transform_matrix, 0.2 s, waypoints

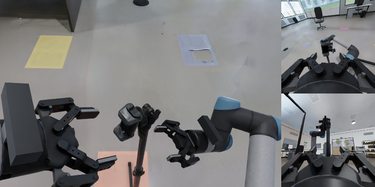R 369 -49 699, -33 81 49, 93 38 1, 85. L 268 87 906, 45 -73 -51, -88 -45 -15, 85. Camera 86 28 1242, 64 -1 -76, 4 -100 4
right matrix: 0.181 0.925 -0.334 0.369 -0.456 0.380 0.805 -0.049 0.872 0.006 0.490 0.699; gripper: 0.085
left matrix: 0.121 -0.883 0.453 0.268 -0.517 -0.446 -0.731 0.087 0.848 -0.146 -0.510 0.906; gripper: 0.085

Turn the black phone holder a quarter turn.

right matrix: 0.172 0.927 -0.332 0.368 -0.452 0.374 0.810 -0.048 0.875 0.011 0.484 0.699
left matrix: 0.242 -0.749 0.617 0.299 -0.458 -0.649 -0.608 0.056 0.856 -0.135 -0.500 0.896; gripper: 0.059
